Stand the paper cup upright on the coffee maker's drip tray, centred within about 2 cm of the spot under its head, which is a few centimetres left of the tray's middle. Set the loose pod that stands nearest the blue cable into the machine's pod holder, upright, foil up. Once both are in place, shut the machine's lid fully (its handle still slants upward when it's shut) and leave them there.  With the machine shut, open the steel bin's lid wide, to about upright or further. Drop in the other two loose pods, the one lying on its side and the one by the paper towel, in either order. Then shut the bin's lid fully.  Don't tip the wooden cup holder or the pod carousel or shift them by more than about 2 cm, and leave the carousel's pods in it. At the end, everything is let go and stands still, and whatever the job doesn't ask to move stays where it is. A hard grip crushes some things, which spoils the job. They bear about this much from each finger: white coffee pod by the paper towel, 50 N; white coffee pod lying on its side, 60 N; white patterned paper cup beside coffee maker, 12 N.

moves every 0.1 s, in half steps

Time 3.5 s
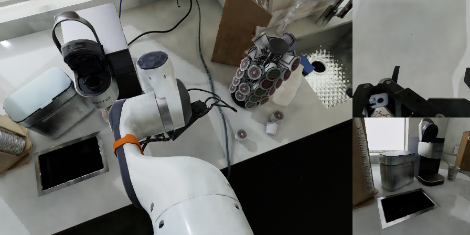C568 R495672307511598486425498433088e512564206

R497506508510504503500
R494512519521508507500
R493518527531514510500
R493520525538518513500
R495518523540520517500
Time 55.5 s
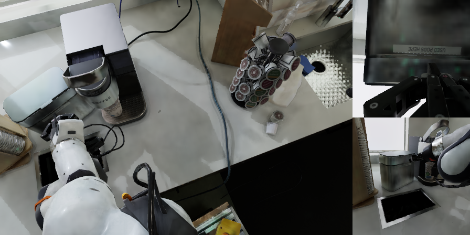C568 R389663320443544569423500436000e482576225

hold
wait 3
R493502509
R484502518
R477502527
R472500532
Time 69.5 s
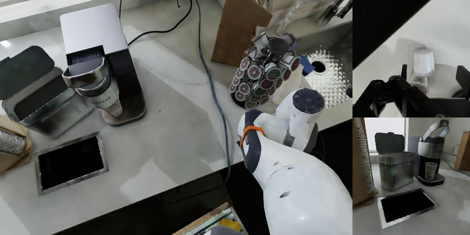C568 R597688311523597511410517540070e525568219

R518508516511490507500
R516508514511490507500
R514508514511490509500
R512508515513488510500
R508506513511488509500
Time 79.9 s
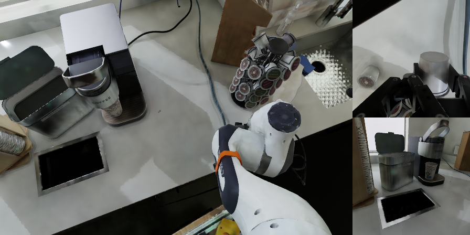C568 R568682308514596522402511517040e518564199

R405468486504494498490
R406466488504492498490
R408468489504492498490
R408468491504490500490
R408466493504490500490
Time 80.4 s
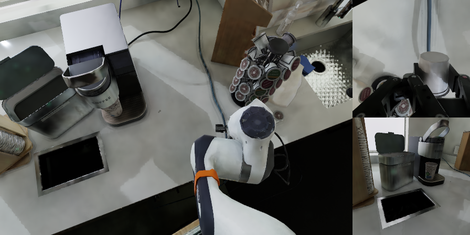C568 R550676308513596526401511508040e515564188

R410468493504490500490
R409468495504488501490
R407468495504488501490
R407468495504488503490
R403468496504488503490
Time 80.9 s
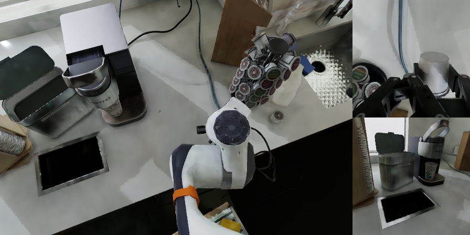C568 R534671308511595530401512497040e514565180

R403468496505488505490
R403470496505488505490
R403470496505486507490
R403470496505486507490
R403470496503486508490
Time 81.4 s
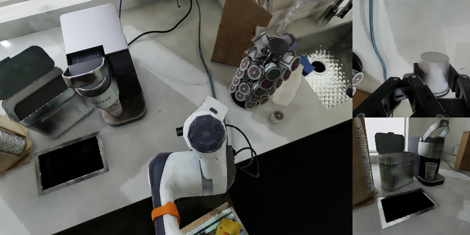C568 R515666308505593535402511485040e515566174

R403472496503484508490
R401472496503484510490
R403472496503484510490
R403472496501482510490
R403472496501482508490
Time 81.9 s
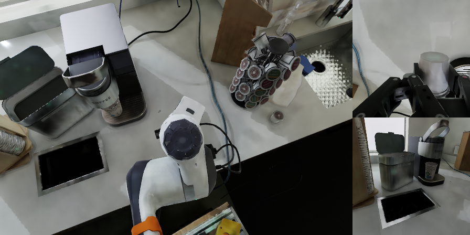C568 R498662307497592538403507475040e517567171

R403472498501480508490
R403470500501482508490
R402468502501482510490
R402468504501482510490
R400468506501482510490
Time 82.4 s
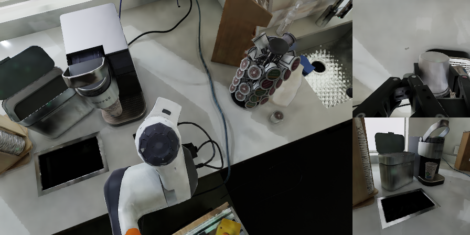C568 R481658305488591539407504463040e520567170

R398468509499482510490
R398470509499482510490
R397474511499482508490
R397476513499484508490
R395478515499484508490
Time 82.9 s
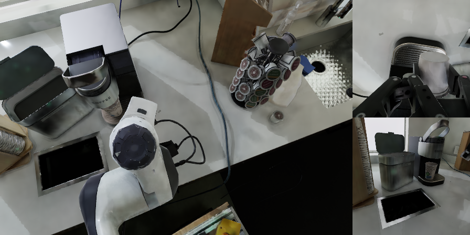C568 R462652303478589539412500452040e522567173

R393478515499484508490
R391478518499484508490
R392478520499484508490
R390478520499486508490
R390478520501486508490
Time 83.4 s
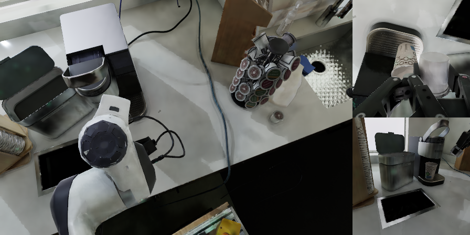C568 R444648302471588537418497443040e521565178

R390478520501486508490
R387476518501486508490
R387476518501486508490
R387476518503486508490
R386476522503486506490
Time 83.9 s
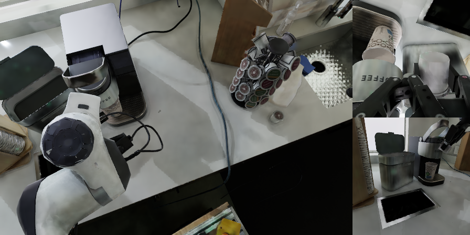C568 R427643300465587535424495435040e517564184

R384478526503486506490
R385480532503488506490
R385484545505490505490
R386488554505492505490
R387490560505494505490
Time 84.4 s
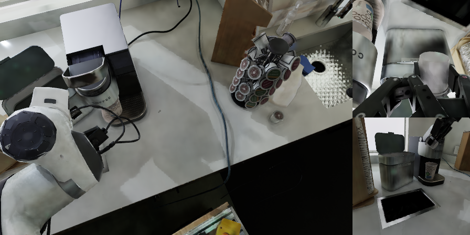C568 R411639302461585535429496430040e512563191

R392496572505498505490
R395498582504500503490
R398502587504504503490
R398508591504506503490
R396514591502506504490
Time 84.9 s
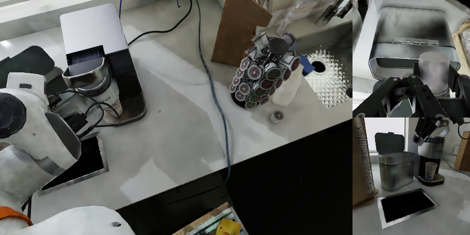C568 R395637313458583537431498428040e502565205

R398518591502506504490
R398522591502506502490
R400526589502508502490
R403528583502508502490
R420526566500506502490
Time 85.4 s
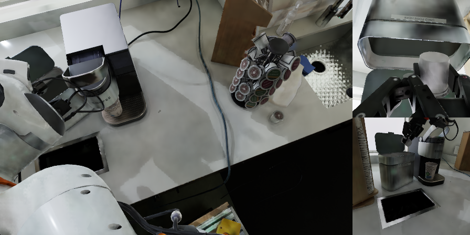C568 R382639324459582539431499428040e492569218

R429524559
R438522554
R446520549
R453522542500506498490
R462520533498506498490
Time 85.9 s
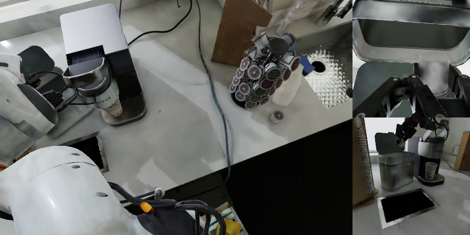C568 R374641331457581540431499428040e486574225

R467520528498506498490
R471520528498506498490
R471520526498506496490
R473522526498506496490
R473522526498506496490
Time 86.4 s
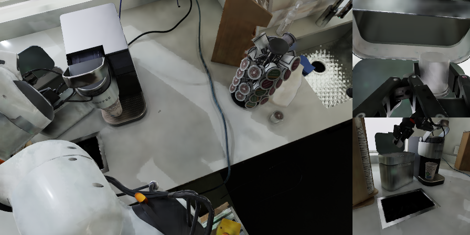C568 R371642333457581539431499428040e484576228

R475522525498506498490
R479520523498506498490
R482520518498506498490
R486518516498506496490
R488518514498506496490
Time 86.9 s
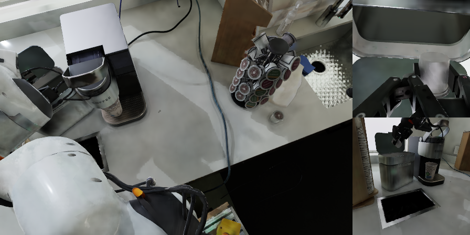C568 R370642335457581539431499428040e483577229

R487518512498506496490
R487518512500506496490
R487516512
R491512509
R495506507
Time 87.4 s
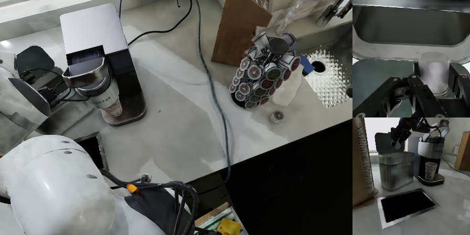C568 R368645336459582540429499429040e481579230

hold
R504496500
R504496498
R503498496
R503498496
R503498496
R503498496
R503498496
R503498496
R503498496
R503498496
R503500496
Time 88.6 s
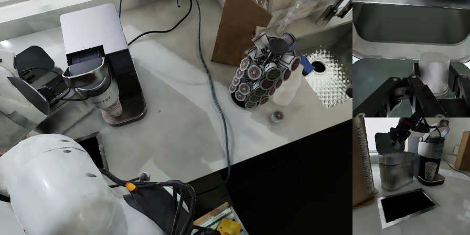C568 R368644337459582540429500429040e480580231

R503500496
R503502496
R504502498
R504502498
hold
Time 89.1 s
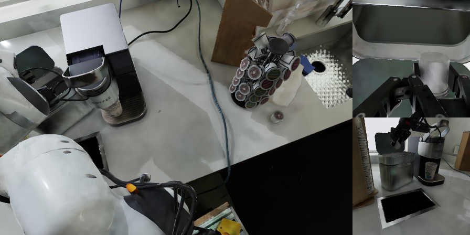C568 R368644336460582540429500429040e480579231

hold
hold
hold
hold
hold
R498500502500500502530
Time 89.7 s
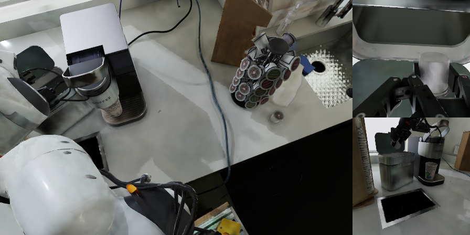C568 R368644336460582540429500429040e481579230

R498500502500500502530
R498500502500500502530
R498500502500500502523
R498500500500500502514
R498500500500500502506
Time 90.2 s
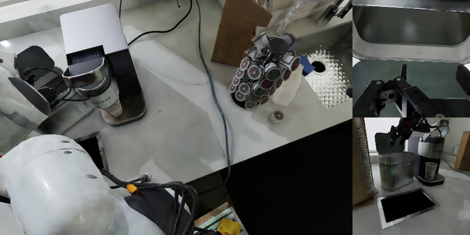C568 R368644336460582540429500430070e481579230

hold
hold
hold
hold
hold
